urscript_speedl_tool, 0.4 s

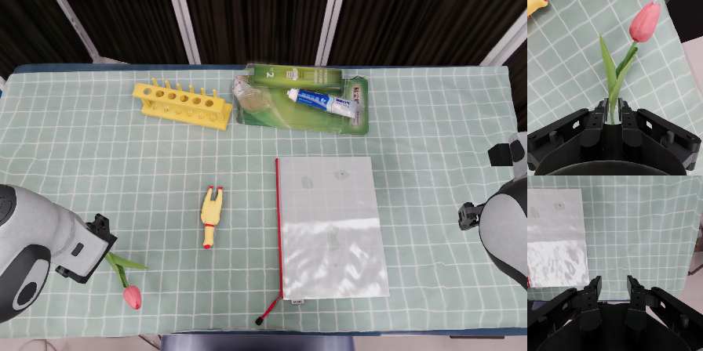R 377 621 154, 0 100 0, 100 0 1, 40. L -346 768 131, 1 100 1, -49 1 -87, 16. Camera 845, 0 93 36, 100 0 0

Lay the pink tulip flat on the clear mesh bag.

speedl(in_tool([0.000, 0.000, 0.000, 0.00, 0.00, 0.00]), a=5) # right
rq_move(133) # right
speedl(in_tool([0.000, 0.002, 0.000, 0.00, 0.00, 0.00]), a=5) # left
rq_move(254) # left
